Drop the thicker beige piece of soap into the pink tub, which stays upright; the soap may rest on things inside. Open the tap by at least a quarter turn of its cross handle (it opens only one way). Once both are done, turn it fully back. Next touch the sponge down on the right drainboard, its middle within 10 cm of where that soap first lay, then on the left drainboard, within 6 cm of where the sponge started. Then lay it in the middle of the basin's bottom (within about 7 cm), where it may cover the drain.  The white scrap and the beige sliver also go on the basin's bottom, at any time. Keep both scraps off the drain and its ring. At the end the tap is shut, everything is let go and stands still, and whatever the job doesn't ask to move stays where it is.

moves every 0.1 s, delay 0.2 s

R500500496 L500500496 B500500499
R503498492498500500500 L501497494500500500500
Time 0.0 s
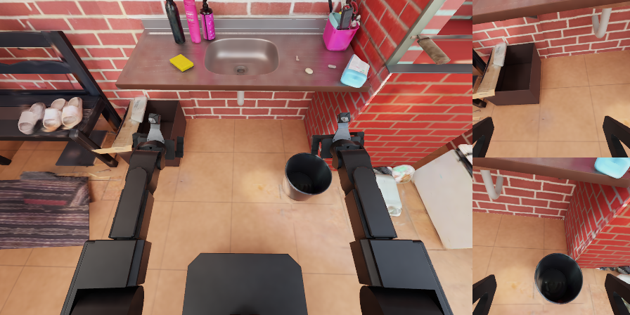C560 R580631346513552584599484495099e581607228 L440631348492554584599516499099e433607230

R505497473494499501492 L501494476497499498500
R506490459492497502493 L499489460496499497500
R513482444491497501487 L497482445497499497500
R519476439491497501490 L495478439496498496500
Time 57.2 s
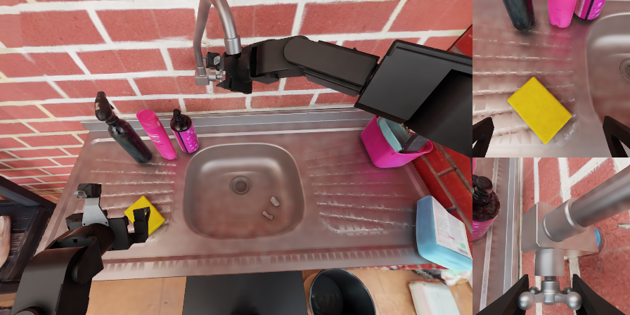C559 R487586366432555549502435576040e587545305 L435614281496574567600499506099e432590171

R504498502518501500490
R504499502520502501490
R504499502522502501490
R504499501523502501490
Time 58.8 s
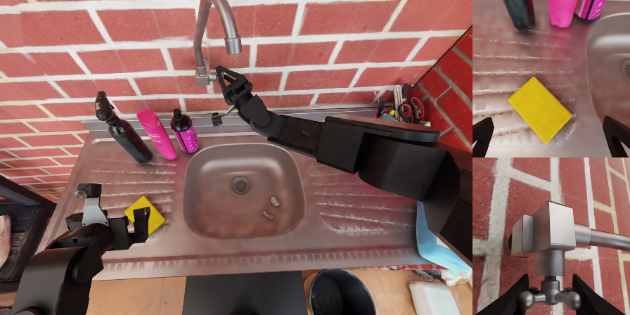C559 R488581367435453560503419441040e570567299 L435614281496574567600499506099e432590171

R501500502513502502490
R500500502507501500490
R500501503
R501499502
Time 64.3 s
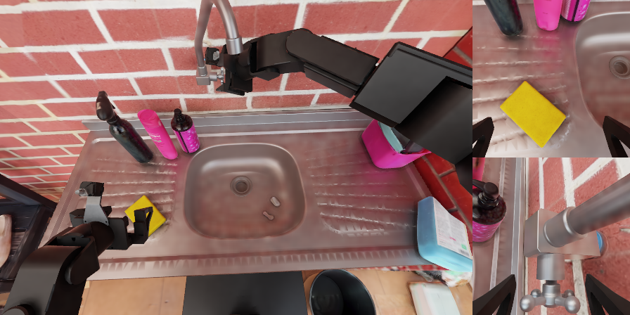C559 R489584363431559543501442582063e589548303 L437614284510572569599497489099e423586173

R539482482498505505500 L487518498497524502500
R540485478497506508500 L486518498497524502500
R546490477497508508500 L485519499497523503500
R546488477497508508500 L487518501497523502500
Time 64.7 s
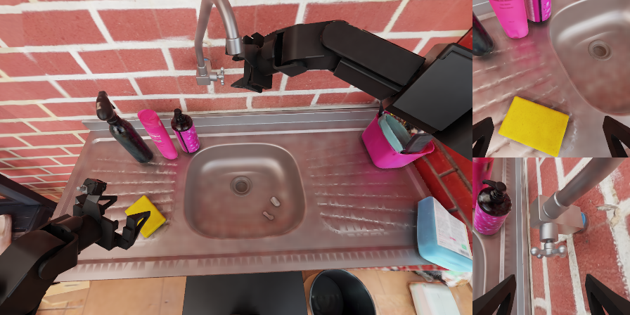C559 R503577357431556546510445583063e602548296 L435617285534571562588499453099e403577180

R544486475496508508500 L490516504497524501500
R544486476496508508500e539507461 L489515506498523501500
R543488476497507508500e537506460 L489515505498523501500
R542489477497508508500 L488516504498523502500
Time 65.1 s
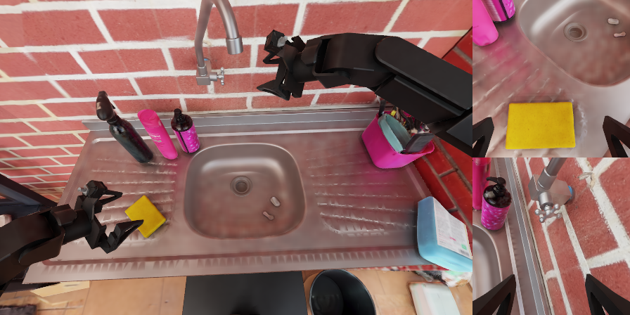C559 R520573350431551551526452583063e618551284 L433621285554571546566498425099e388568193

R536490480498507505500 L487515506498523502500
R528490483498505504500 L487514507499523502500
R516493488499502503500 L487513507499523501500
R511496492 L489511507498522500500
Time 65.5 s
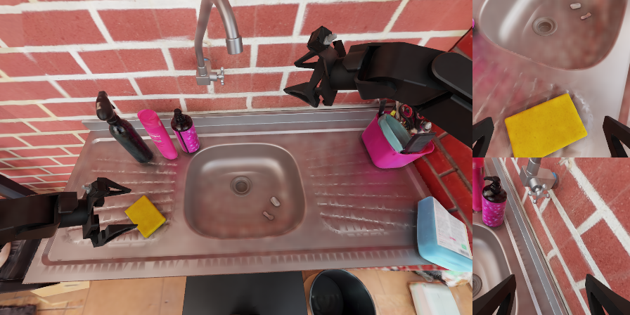C559 R533570344432547557540459582063e627552272 L432626286566571523533500406099e381566210

R506497495 L489510508499522501500e490487547
R505497496 L492509507500522500500e485474551
R505498497 L489509501498525502500
R505498497 L489510501498525502500
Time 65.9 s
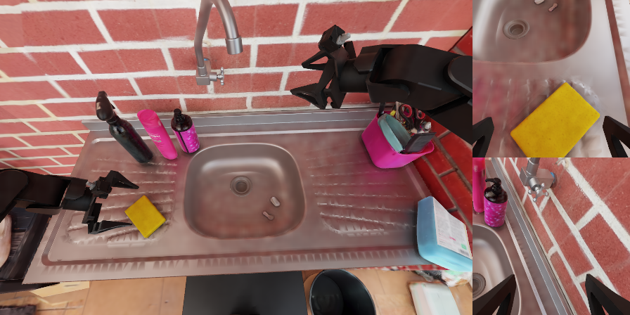C559 R534570343432547557540459582063e630551269 L430629289572570500499501400099e380564228

R505498497 L492511501498524502500
R503498497 L488512499498524503500
R501499499 L487511500498523502500
L487511501498523502500
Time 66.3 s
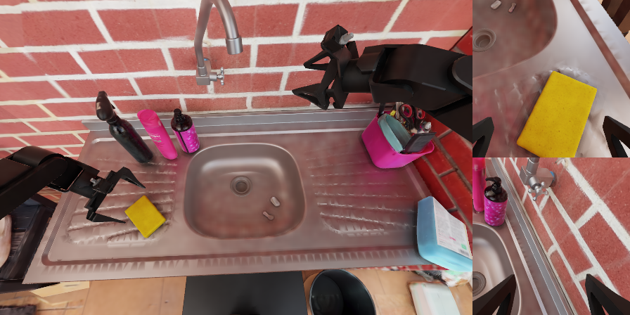C559 R536569342433547557540458582063e630551269 L428633290566570474461502408099e378556247

L490511500499519502500
L496510500499515501500
L495507498498510501500
L495505500499504502500e503493513
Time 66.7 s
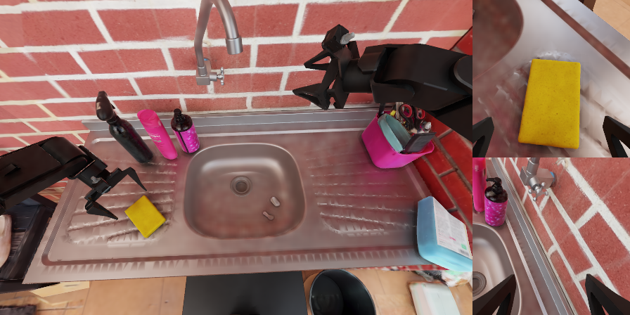C559 R536569342433547557540459582063e631551268 L425636291555571456436502423099e381552258

L495504500e501493508
L493501498
L493502498
L494502498
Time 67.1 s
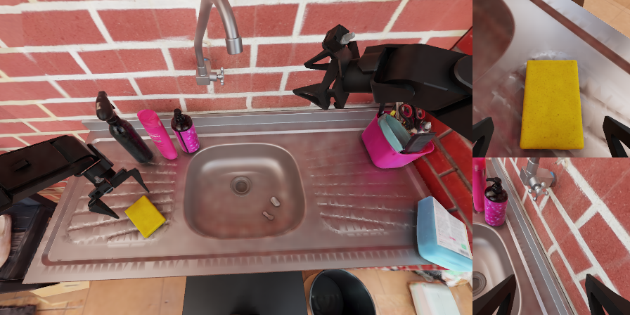C559 R536569342433547557540459582063e631551268 L426636291554570453433502426099e382551262

L497502498
L497501498
L497500500
L498500500
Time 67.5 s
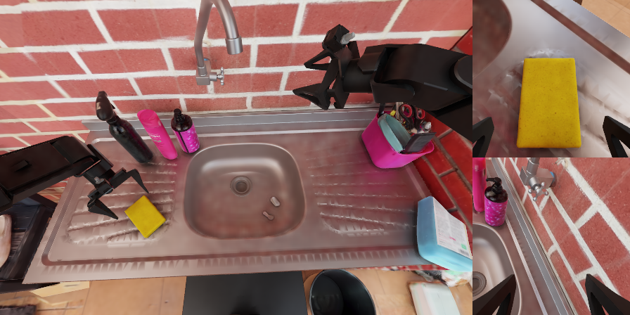C559 R536569342433547557540459582063e631551268 L425637291553571453433501426099e382551262

L498500500
hold
hold
hold
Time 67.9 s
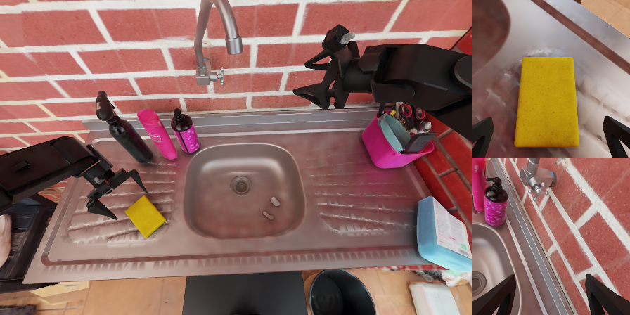C559 R536569342433547557540459582063e631551268 L424637291552571453433500426099e382551262

hold
L501503500
L501507500
L503516499
L505524498
L509526495e512514511
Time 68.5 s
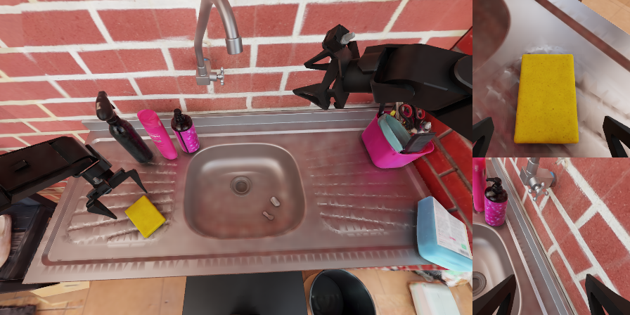C559 R536569342433547557540459582063e631551268 L423638292552572455433501425099e383552263

L509526490497502499500e511513510
L502517492497502500500
L503509499
L504506499499500500495
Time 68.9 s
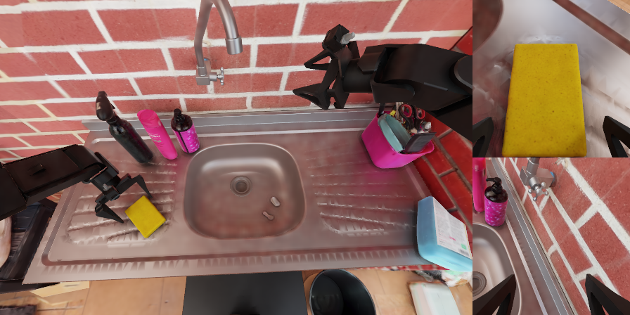C559 R536569342433547557540459582063e631551268 L424646291552571453433501426099e385554265

L506505498499501500495
L506504498500501499490
L506503498500501499490
L506503497499501499490
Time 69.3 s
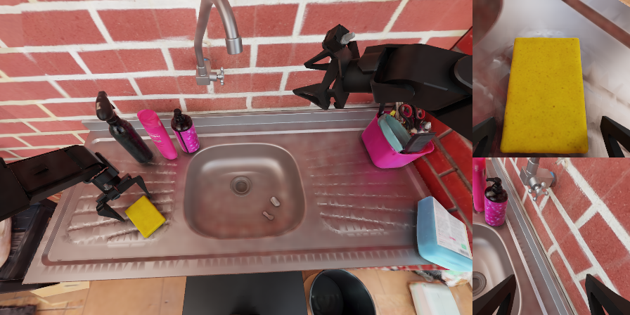C559 R536569342433547557540459582063e631551268 L424647291552571453433500425091e386555265

L506502498499501499490
L506499497500501500490e500497504
L506495496500501500490e498494502
L512479489500502500490
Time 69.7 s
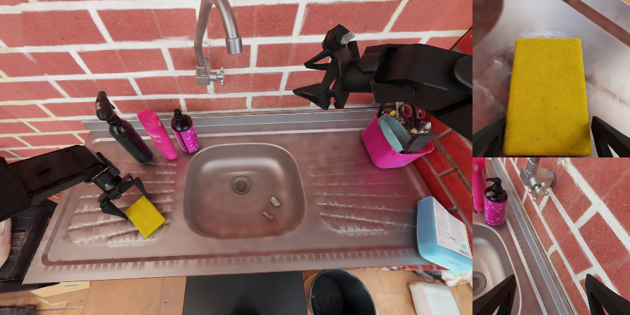C559 R536569342433547557540459582063e631551268 L425647291553571454434500425074e385554265

L519464486501501500490
L539464475502494497490
L557473467502488497490
L567487452500489497495
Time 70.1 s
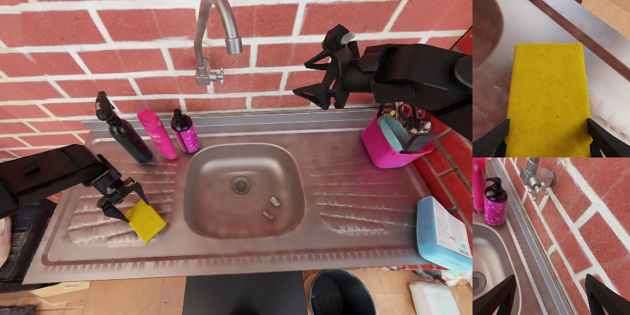C559 R536569342433547557540459582063e631551268 L433638286554573457439499421063e383554260

L569493454501488496495
L575495468501486496495
L579495475501486496505
L581495487502487495500e529547483
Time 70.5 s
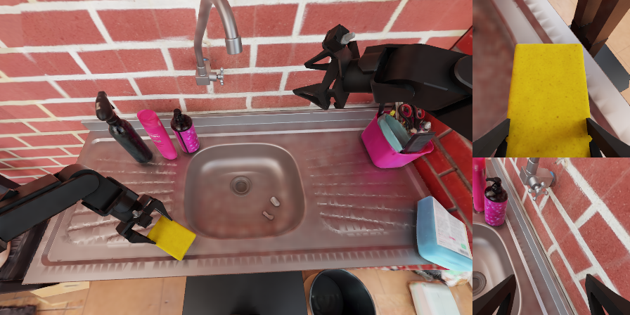C559 R536569342433547557540459582063e631551268 L459636269561573470458497409062e383564245

L578495492500490496500e534543495
L578496500500492498500
L582496503499492496500
L582495505499493496500
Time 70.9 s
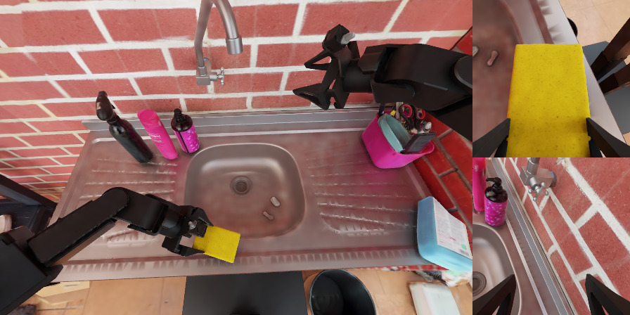C559 R536569342433547557540459582063e631551268 L489636270566574485477500403062e397583240

L577498509499492498500
L577498512498492497500
L576500515499492498500
L575500518500491499500
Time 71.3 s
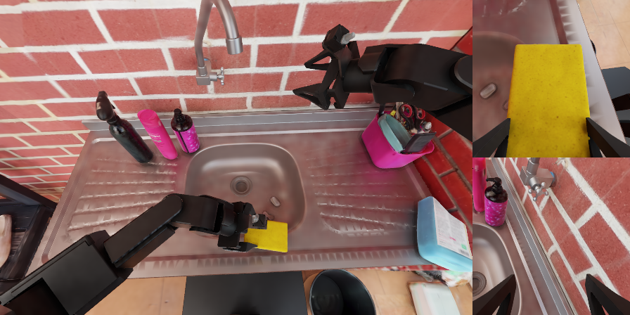C559 R536569342433547557540459582063e631551268 L522635273570571492490499401063e420599243

L576500517499491499500
L573502515500492500500
L571504515500492500500
L554517509499495500500
